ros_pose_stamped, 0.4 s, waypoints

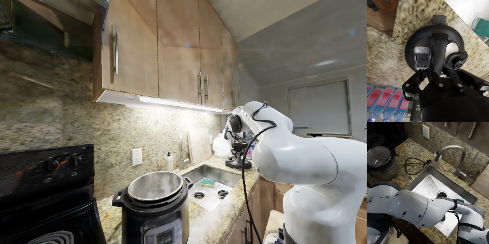R 401 -723 243, 9 -22 -97, 87 49 -3, 27. Camera 33 418 582, 70 -72 2, -72 -70 -3
pose: {position: {x: 0.4008, y: -0.7227, z: 0.2431}, orientation: {x: 0.499, y: 0.858, z: -0.072, w: 0.096}}
gripper: {position: 0.0275}

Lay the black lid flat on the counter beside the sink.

pose: {position: {x: 0.4007, y: -0.7284, z: 0.2311}, orientation: {x: 0.501, y: 0.856, z: -0.067, w: 0.109}}
gripper: {position: 0.0553}
